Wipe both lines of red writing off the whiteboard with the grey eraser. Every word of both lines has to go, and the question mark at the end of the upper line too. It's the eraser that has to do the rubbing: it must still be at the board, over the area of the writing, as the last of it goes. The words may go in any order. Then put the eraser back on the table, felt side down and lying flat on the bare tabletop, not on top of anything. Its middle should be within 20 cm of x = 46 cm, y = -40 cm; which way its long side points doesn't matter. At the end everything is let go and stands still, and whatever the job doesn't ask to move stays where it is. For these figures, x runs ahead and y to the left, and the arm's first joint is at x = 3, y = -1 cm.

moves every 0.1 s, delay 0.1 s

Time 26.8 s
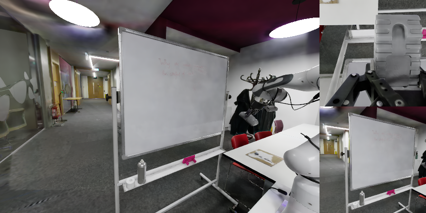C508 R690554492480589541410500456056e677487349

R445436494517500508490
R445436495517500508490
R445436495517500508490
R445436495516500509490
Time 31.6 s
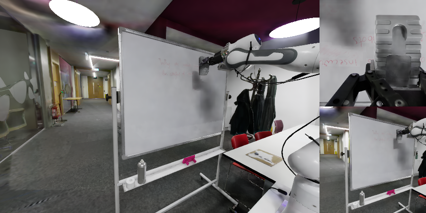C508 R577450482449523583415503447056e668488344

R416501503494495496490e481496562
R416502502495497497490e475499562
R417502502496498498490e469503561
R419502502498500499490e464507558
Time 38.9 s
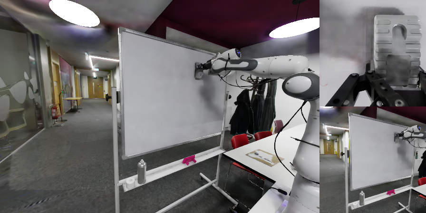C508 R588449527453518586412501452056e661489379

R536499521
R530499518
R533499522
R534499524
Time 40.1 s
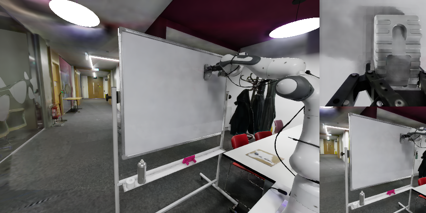C508 R615449542453517586412501452056e664491385

R537499501
R537497492
R538495485
R544495480
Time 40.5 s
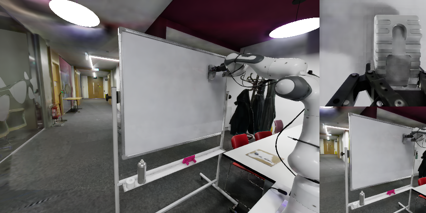C508 R626449545453517587412502452056e666491386

R537498481
R539501479
R540503478
R543504478
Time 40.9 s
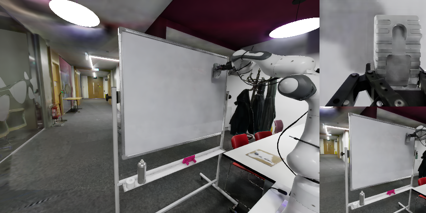C508 R637446541453516587412502452056e668489382

R538504480
R534504480
R529504482
R525505484
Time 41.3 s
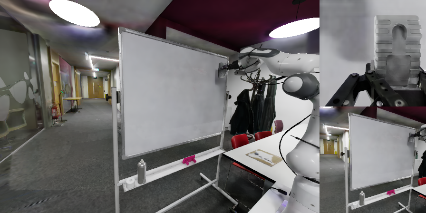C508 R648445538453516587412502452056e670488378

R523505485
R520505487
R517505488
R515505489
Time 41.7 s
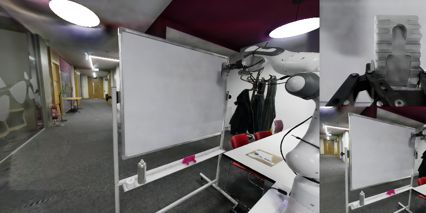C508 R654445535453517587412502452056e672488376

R514505489
R513504489
R513504489
R511504490
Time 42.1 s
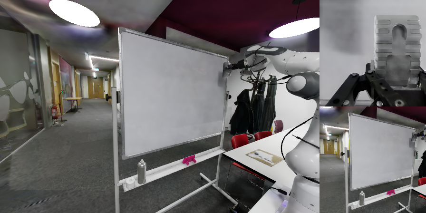C508 R657445534453517587412502452056e672488375

R509505491
R507505492
R505505493
R505505493
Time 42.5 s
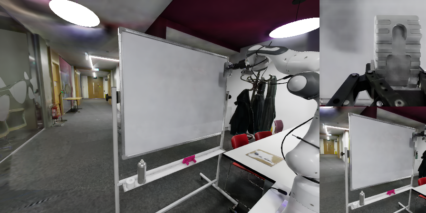C508 R658445534453517587412502452056e672488374

R505505493
R504504493
R502502494
R500501496
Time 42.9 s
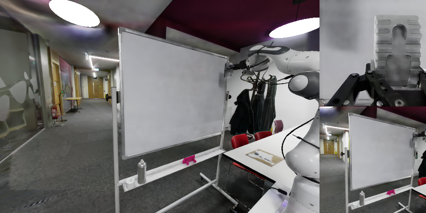C508 R659446533453517587412501452056e673487373

R498500499
R498500501
R499500502
R500500502
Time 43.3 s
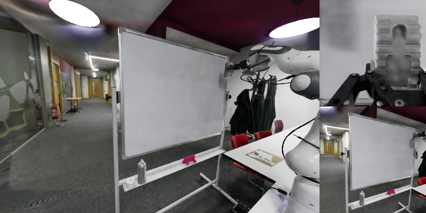C508 R659446531452517586412500452056e673487372

R501499502
R501499502
R501499502
R501499502
R501499502
R500499502
R504515510498502499490e500501505
R516560530491504495490e500503516
R535628553480508488490e500506531
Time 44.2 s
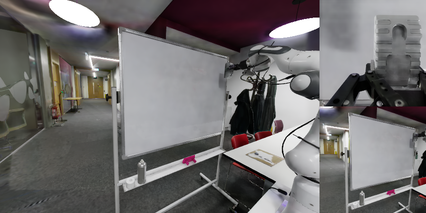C508 R659448532453518586412500452056e673487373

R533616548482508489490e500506529
R549669553473509483490e500510541
R536620534481507487490e500508530
R554678527472508481490e501513539
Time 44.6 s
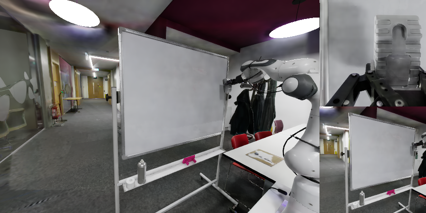C508 R669488547461541582410500457056e673489381

R541628514480506486490e501509528
R561692499469506480490e502516540
R545638494477505484490e501512529
R563695468467504479490e503520541
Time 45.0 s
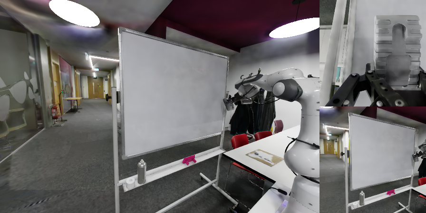C508 R684538551473568568408502461056e674493392

R545637473476503484490e502515530
R559682440467501481490e503523539
R542624454477501486490e502517528
R553657419468499483490e503524535
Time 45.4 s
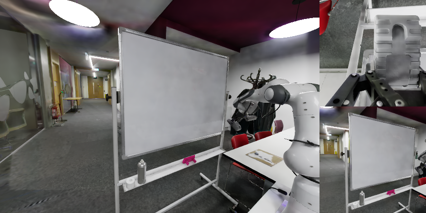C508 R699591539486589543408505460056e675499403

R538605441478499487490e502517524
R545625410472497486490e503524529
R531582437481498489490e501516520
R535592415477496488490e502520523
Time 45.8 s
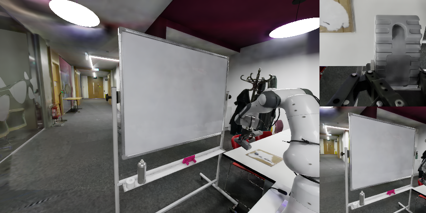C508 R712631515496599515410502456056e677506412

R533584412477496489490e503521522
R528567423481496491490e502518518
R520540453489498493490e501511511
R512514482496499494490
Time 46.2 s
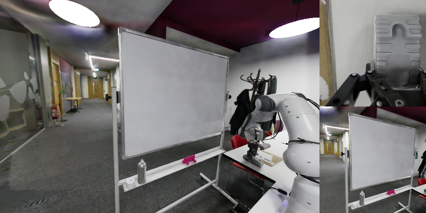C508 R719656489502600491412497452056e678512419

R507500497499499495490
R507500497499499495490
R507500497499499495490
R507500497499499495490
R507500497499499495490
R505500498500500496490
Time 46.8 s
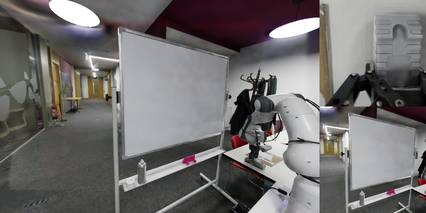C508 R721658487504599489413498452056e678513420

R502500500
hold
hold
hold
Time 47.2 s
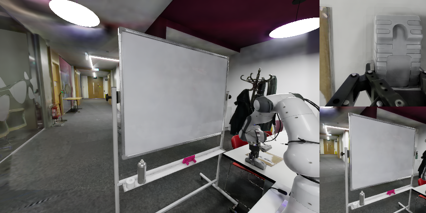C508 R722658487507599488413500451056e677513420

hold
hold
R500501501500500500533
R500500501500500500533
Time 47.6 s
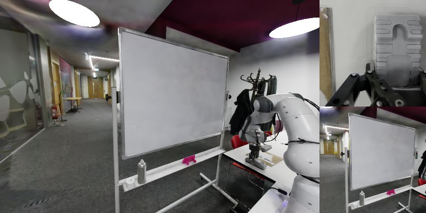C508 R722658487507599489412501452056e676513420

R500493501500500500533
R499485502500500501524
R497465504500500501516
R495445507500500501507
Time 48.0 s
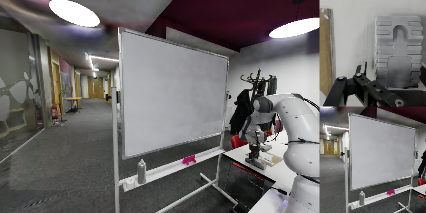C508 R722658487508599489412502452085e676512419

R492427507
R489415506498500503500
R489433502498500503500
R491455498498500503500
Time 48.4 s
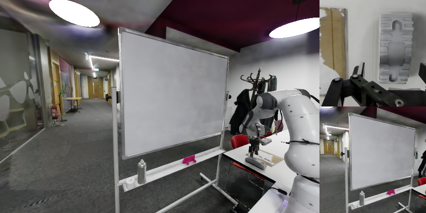C508 R722642490509599491413504452088e675506413

R493477494498500503500
R495491492497500502500
R495495492497500502500
R495494493497500502500
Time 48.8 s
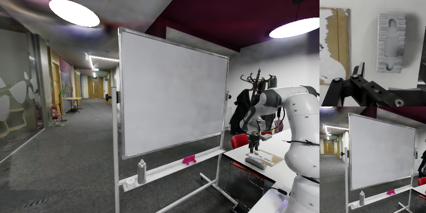C508 R721635491508599491412503452088e675502408

R496493496
R497493498
R498493500
R500495501
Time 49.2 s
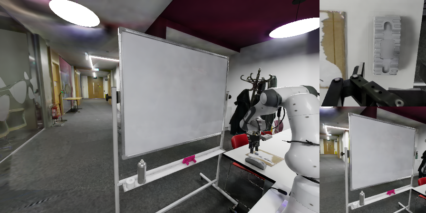C508 R720634489507599489412501452088e675502408

R500497502
hold
R501501501
R501502501
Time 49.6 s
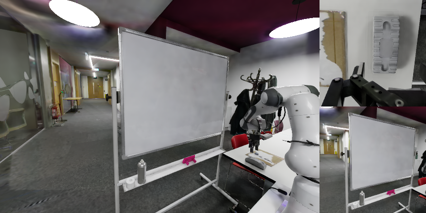C508 R720633489506599489412500452088e675501407

R501502501
R501502501
R501502501
R501502501
R501502501
R501502501
R501502501
R501502501
R501502501
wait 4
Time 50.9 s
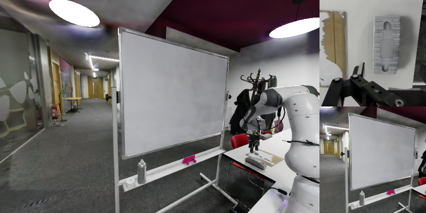C508 R720634489507599489412500452088e675502408

hold
hold
hold
hold
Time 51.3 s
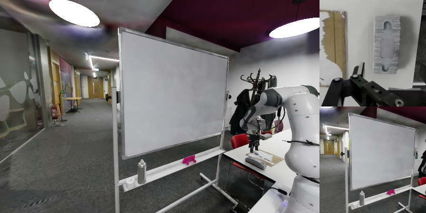C508 R720634489507599489412500452088e675502408

done
